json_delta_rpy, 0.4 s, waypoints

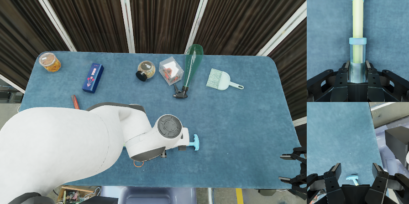R 288 -425 232, 6 25 -97, -97 24 0, 60. L 356 -31 27, 0 0 -100, -99 -11 0, 26. Camera 240 13 813, 38 2 -93, 9 -100 2

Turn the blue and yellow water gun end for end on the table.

{"right": {"rotation": {"roll": 0.0, "pitch": 0.0, "yaw": -0.1}}, "left": {"position": {"x": -0.8, "y": 0.3, "z": 0.1}, "grip": 0.07}}
